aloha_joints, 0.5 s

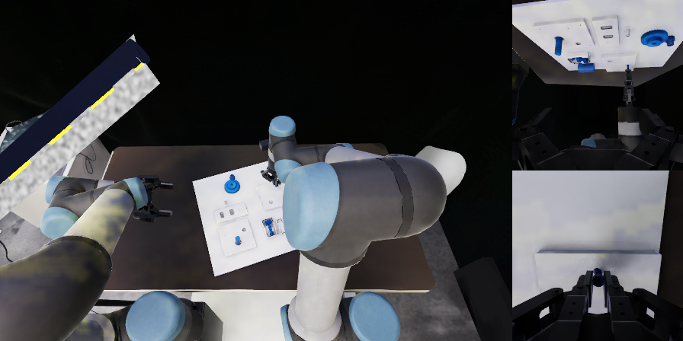R joints -173 -73 118 -134 -90 -12, 479 -55 60, -1 0 -100, 32 -95 0, 11. L joints -159 -95 135 -106 -152 -64, 320 281 201, 14 -90 -42, 99 16 0, 85. Camera -87 9 934, 57 2 -82, 1 -100 -1
[-2.782, -1.651, 2.355, -1.857, -2.661, -1.112, 1.00, -3.023, -1.279, 2.060, -2.344, -1.571, -0.205, 0.13]

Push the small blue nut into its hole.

[-2.782, -1.651, 2.355, -1.857, -2.661, -1.112, 1.00, -2.988, -1.298, 2.076, -2.347, -1.571, -0.171, 0.00]
